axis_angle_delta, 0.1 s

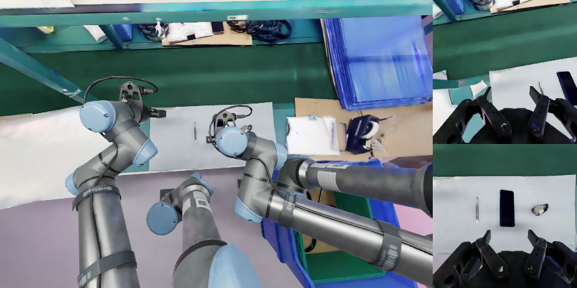R 305 -4 146, 24 -1 -97, -1 -100 1, 86. L 439 298 184, 43 -7 -90, -18 -98 -1, 88. Camera 166 53 799, 17 -4 -98, -7 -100 3

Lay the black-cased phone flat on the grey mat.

done
